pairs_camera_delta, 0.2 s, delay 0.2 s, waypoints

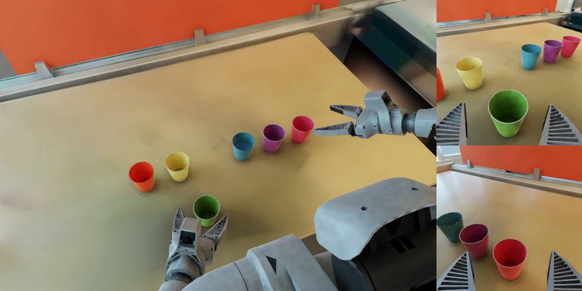R 353 -86 1000, -67 -9 73, 60 -64 47, 118. L -42 191 828, 13 -35 93, 99 12 -10, 119. Camera 903, 0 -60 -80

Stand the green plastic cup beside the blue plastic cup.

R: position x=+1 y=+0 z=+0 rotation rx=+0.1 ry=+0.1 rz=+0.1 grip=+2 | L: position x=+5 y=-5 z=+39 rotation rx=+0.0 ry=+0.1 rz=+0.1 grip=-1
